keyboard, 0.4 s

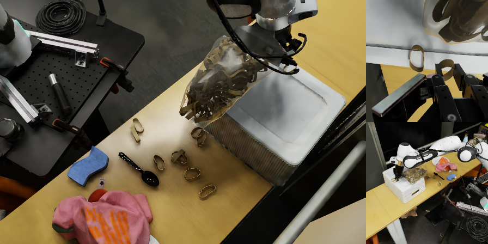R 269 697 575, 29 94 15, -74 13 66, 23. Camera 900, 1 89 45, 100 -1 0

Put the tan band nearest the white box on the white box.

> x22
